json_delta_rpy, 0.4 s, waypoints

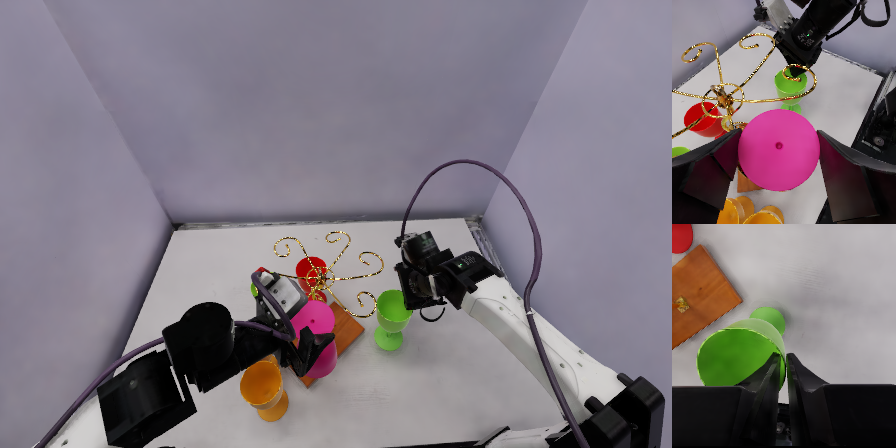R 304 -181 196, 49 9 -87, 18 -98 0, 5. L 193 30 349, 57 -80 -20, -82 -58 -1, 74. Camera -51 6 831, 69 -3 -72, -5 -100 0

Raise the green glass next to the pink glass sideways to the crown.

{"right": {"grip": 0.00}, "left": {"position": {"x": -0.2, "y": 0.1, "z": -0.1}, "rotation": {"roll": 0.0, "pitch": -0.1, "yaw": 0.0}, "grip": 1.00}}
